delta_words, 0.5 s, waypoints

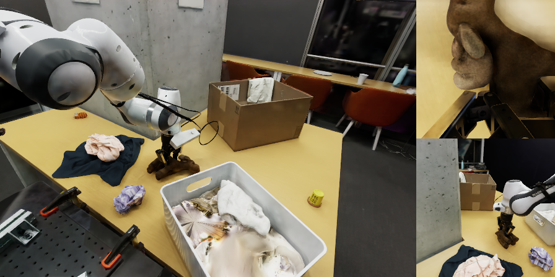R -130 587 721, -1 100 0, -63 -1 -78, 47. Camera 619, 4 53 85, 100 -7 0

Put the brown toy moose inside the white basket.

R right 2 up 91 near 1 tipright 1 close 40
